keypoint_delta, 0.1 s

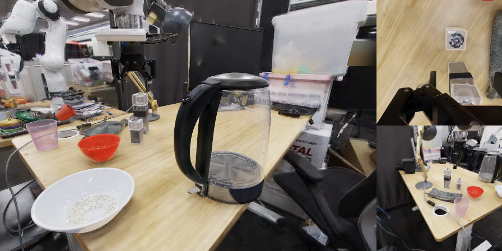R -173 93 624, 1 100 3, -99 1 11, 76. Camera 268, 1 32 95, 100 -2 0

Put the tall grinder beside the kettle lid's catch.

R497473559493500494501499493
